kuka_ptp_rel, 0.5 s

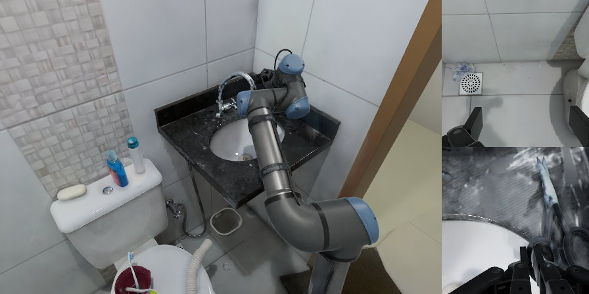R joints -116 -102 -61 -82 95 -18, 546 -699 16, 41 -11 -90, -15 -99 5, 8. L joints -45 -53 -111 -84 71 39, 371 363 -70, 47 1 -88, 2 -100 0, 87. Camera -118 1 701, 60 -43 -68, -58 -81 1

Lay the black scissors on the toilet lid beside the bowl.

R: PTP_REL {A1 -0.03, A2 -1.43, A3 5.82, A4 -4.56, A5 0.09, A6 0.00}
R: GRIP(0.3)
L: GRIP(87.5)
